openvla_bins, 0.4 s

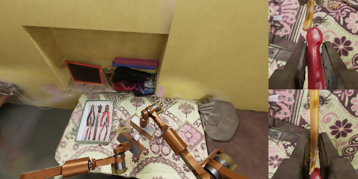R 48 296 848, -1 62 79, 78 50 -38, 6. L 17 333 824, 31 23 92, 78 49 -38, 11. Base. Camera 995, 0 -62 -78

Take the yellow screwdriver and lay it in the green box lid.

128 128 128 128 128 128 75 128 128 128 128 128 128 0 128 128 128
